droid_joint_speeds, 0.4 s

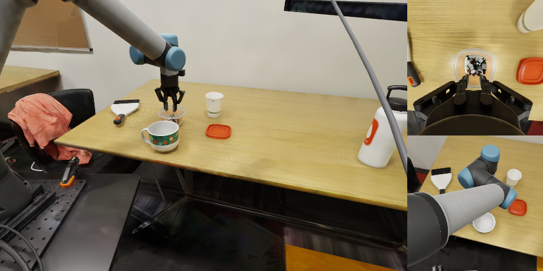R joints -222 -54 93 -128 -88 -32, 574 -327 98, 0 4 -100, -18 -98 -4, 30. Camera -357 -517 518, 85 4 -52, 4 -100 0

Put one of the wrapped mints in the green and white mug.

[-0.01, 0.18, -0.25, 0.27, 0.17, 0.95, 0.65]
